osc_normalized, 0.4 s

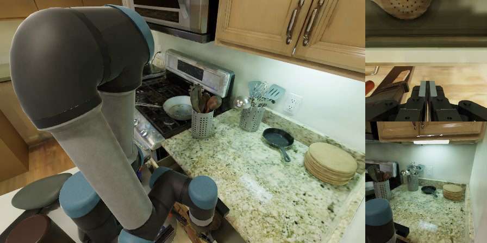R 269 -215 -26, 3 0 -100, 0 -100 0, 1. Camera 72 -381 664, 47 65 -59, 81 -59 0

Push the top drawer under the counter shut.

[0.018, 0.002, -0.128, 0.003, -0.034, 0.008, 1.00]
